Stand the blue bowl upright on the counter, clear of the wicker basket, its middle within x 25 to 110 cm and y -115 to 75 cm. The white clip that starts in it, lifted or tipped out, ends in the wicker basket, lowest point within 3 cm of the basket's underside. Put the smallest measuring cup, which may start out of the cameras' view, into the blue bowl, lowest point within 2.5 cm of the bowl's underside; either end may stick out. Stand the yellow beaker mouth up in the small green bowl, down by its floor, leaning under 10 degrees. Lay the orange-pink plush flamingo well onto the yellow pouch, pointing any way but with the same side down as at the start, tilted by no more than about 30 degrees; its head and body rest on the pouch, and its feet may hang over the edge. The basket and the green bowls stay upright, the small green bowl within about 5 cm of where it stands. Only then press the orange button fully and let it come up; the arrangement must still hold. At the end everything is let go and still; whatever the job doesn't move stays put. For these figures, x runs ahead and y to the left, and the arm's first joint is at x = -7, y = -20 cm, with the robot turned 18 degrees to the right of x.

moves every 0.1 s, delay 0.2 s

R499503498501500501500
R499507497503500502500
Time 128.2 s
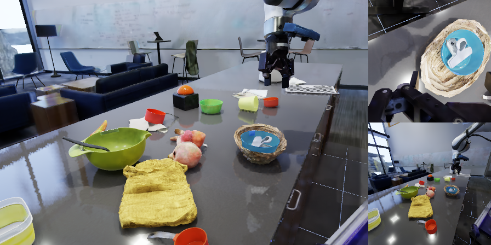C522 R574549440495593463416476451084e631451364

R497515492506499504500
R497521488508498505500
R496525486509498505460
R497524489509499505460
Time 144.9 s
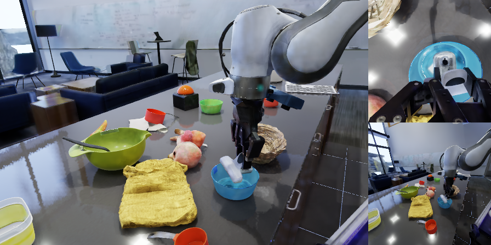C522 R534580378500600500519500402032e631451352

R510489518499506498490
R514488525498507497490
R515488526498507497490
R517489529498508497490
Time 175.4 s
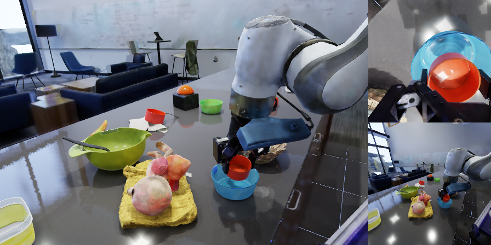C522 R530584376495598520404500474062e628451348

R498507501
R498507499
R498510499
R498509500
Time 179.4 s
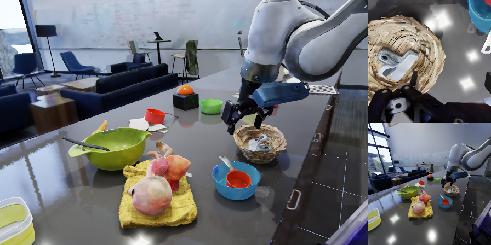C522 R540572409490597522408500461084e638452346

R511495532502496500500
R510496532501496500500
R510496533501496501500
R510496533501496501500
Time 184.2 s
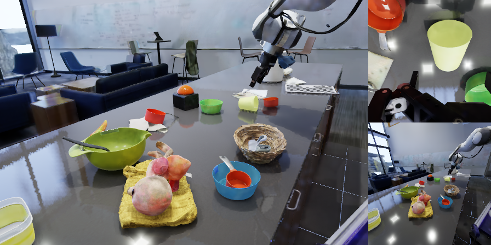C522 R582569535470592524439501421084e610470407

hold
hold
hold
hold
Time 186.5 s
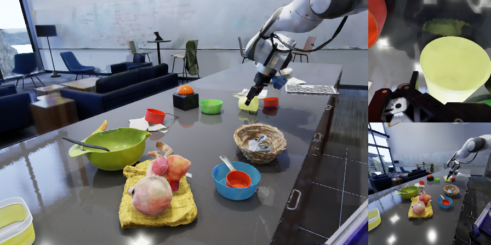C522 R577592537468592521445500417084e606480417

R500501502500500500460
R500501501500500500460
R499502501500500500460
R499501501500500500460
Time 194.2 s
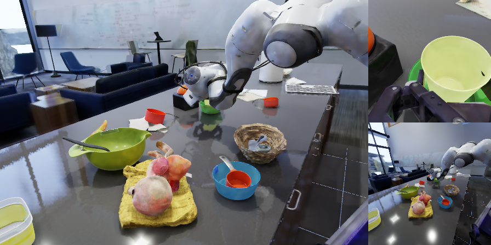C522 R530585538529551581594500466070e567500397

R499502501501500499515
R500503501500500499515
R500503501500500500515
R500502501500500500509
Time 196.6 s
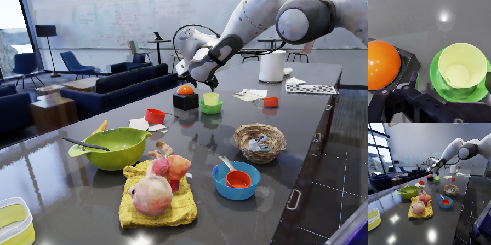C522 R522569535524577559585513450084e577492404

R487492511493509515460
R486493510493509515460
R486494511494509515460
R487494511495509515460
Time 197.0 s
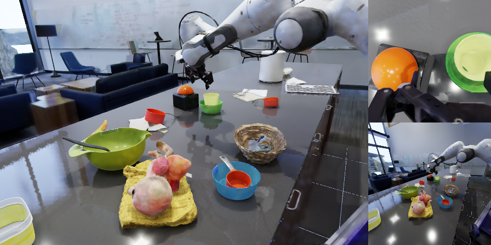C522 R517567538514587548576522438082e580498411

R487494511496510516460
R487495511497510516460
R487495511498510515460
R487495510499511515464
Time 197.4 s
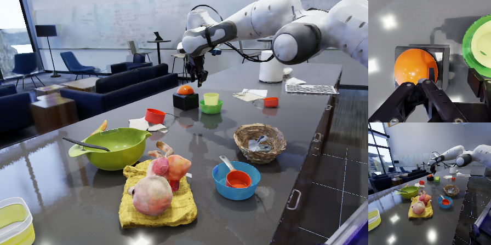C522 R511564543497592539557534425041e583508420

R487495510499511515473
R487495511500511516483e504506504
R488496512501511516491e503498501
R488497511502511515500
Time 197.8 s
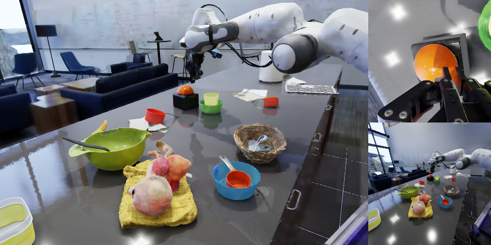C522 R506562548482590539535543417005e585514423

R488497509502511514500
R489497509502512514500
R494500505501507508500
R495499504502506506500
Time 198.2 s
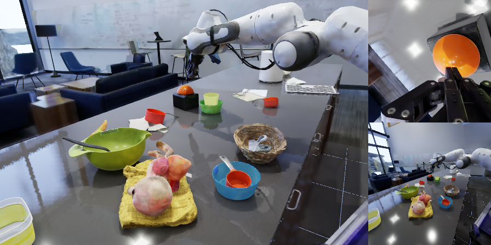C522 R501560553469584545510550414000e586513424

R493498505502507508500
R493500506502507508500
R496502503501504505500
R496500504502505505500
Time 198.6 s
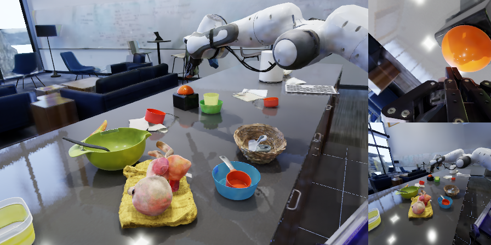C522 R499560556464579550495552415000e585512423

R495501504502506506500
R495502504503506506500
R496501503502505505500
R498501502502504503500
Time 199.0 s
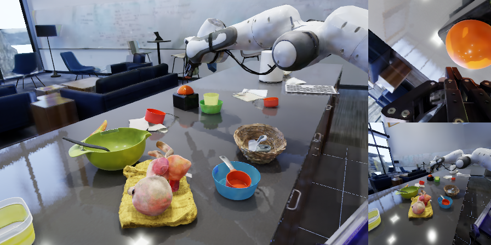C522 R497560557462575554484553416000e585513423

hold
hold
hold
hold
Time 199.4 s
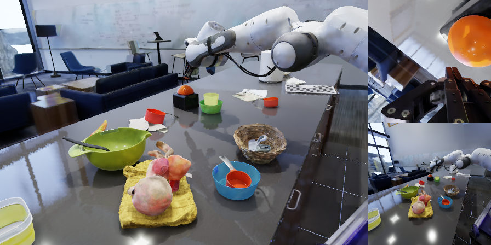C522 R496560558461572557478553418000e584513422

hold
hold
hold
hold
hold
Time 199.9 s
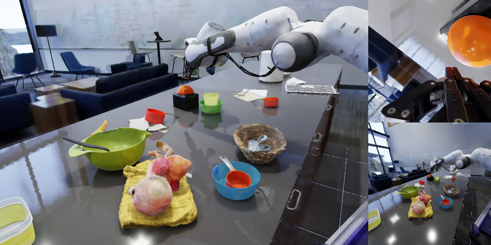C522 R496560558461572558478554418000e584513422

hold
R499503500
R499506499
R499506499
R499506500
R499506500
R498506500
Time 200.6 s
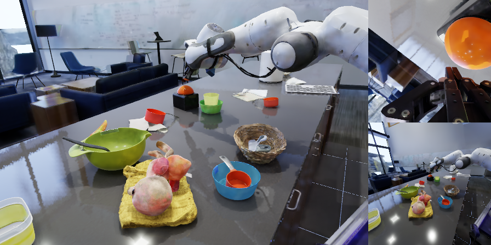C522 R496562558462572558478554418000e583513422

R498506500
R499506500
R500506500
R499507500
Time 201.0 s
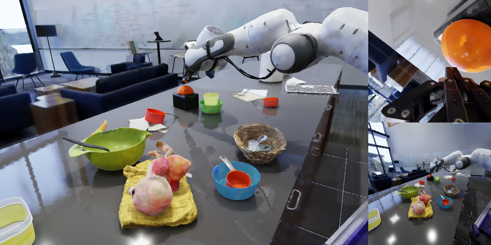C522 R496564557462572558478554418000e583514422

R499507500
R499506500
R499507500
R499509500
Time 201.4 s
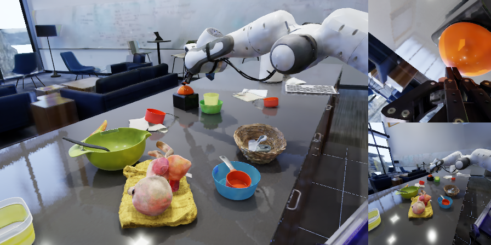C522 R496566557462572558478554419000e583514422

R499509500
R500511500
R500514499
R500516499
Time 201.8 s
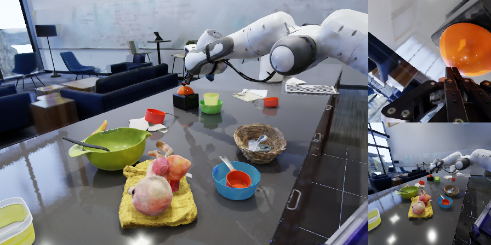C522 R495567558461571559478554419000e583515422

R500500500500500500500
R500500500
hold
hold
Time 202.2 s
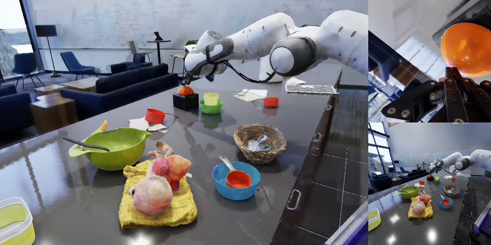C522 R495567558461570559477555420000e583516422

R500497500
R500492500
R502478497
R504469494
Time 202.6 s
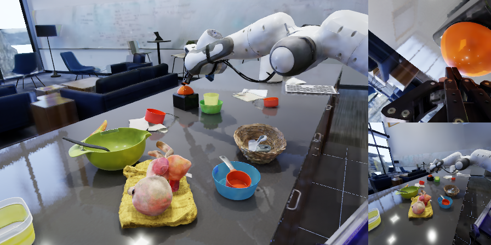C522 R495567558461571559477555420000e583516422

R507463489500500500540
R508465487500500500540
R509468487500500499540
R508470488500500499540
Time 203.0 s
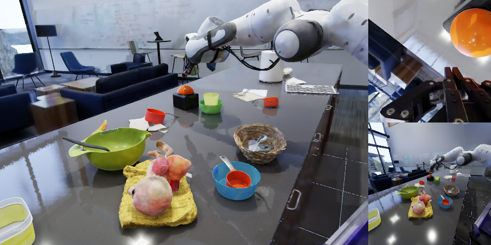C522 R497553556461571559477555419007e584504419

R506479491500500499540
R504487494500500500540
R502496498500499500540
R500498499501499500538
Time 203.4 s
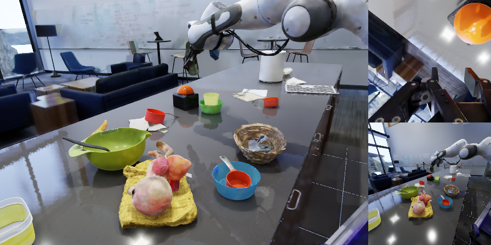C522 R500541551461571559477555419041e586493414

R499500500500500500530
R499500499500500500521
R499499500500500500513
hold
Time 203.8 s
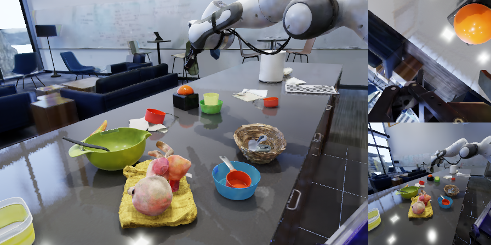C522 R500541551461571559477555419076e586492414

hold
hold
hold
hold
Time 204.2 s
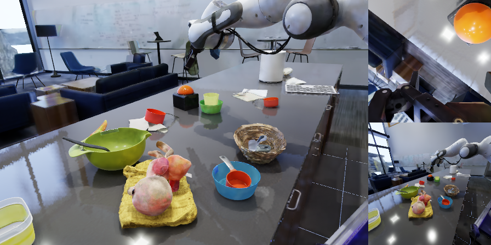C522 R500541551461571559477555420084e586492414

hold
hold
hold
hold
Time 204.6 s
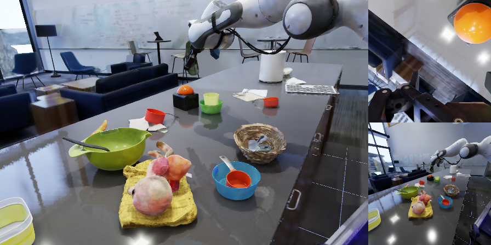C522 R500541551461571559477555420084e586492414

hold
hold
hold
hold
